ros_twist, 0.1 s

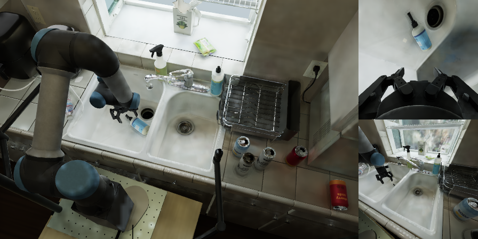R 477 92 -39, -21 -34 -91, 57 -80 17, 85. Camera -156 -377 1210, 48 14 -86, 26 -97 0

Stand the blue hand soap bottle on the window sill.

twist: {linear: {x: 0.130, y: 0.077, z: -0.189}, angular: {x: -0.08, y: -0.24, z: 1.23}}
gripper: {position: 0.085}
